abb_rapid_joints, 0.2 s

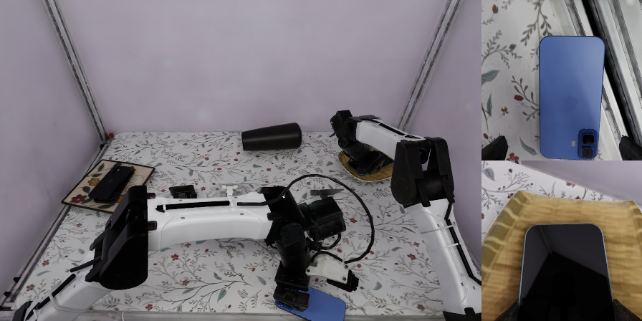R joints 11 152 134 -58 43 68, 564 -405 37, 31 -63 -71, -89 -46 1, 72. L joints -73 141 128 -63 9 37, 127 -120 62, -8 -28 -96, -93 37 -3, 94. Camera -172 1 668, 76 3 -65, 3 -100 -1
T_ROB_R: MoveAbsJ [11.3,152.4,133.9,-57.5,42.7,67.9], vmax, fine, tool0;
T_ROB_R: g_MoveTo 71.8;
T_ROB_L: MoveAbsJ [-73.0,141.1,128.1,-63.2,9.4,36.6], vmax, fine, tool0;
T_ROB_L: g_MoveTo 94.0;

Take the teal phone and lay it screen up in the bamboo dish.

T_ROB_R: MoveAbsJ [11.4,152.1,133.7,-57.1,42.5,67.9], vmax, fine, tool0;
T_ROB_R: g_MoveTo 31.1;
T_ROB_L: MoveAbsJ [-73.1,141.8,127.9,-64.5,9.9,36.9], vmax, fine, tool0;
T_ROB_L: g_MoveTo 94.6;
